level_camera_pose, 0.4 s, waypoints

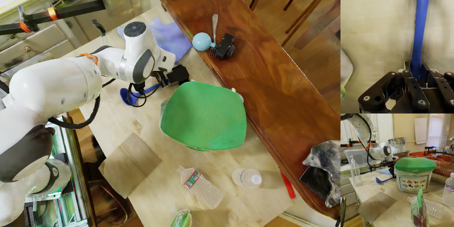R -32 923 362, 21 97 -11, -42 19 89, 22. Camera 945, 0 97 24, 100 0 0
R492731340521597489458519589022

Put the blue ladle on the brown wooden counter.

R494688336529595493437524574000
